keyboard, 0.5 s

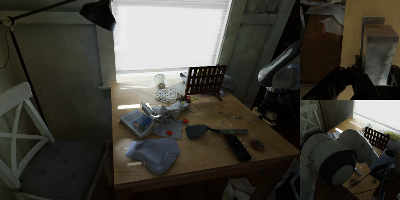R 668 587 803, -1 100 -3, -95 -2 -30, 35. Camera 646, 2 53 85, 100 -3 0

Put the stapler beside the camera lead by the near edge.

> a8 s61 e1 x35
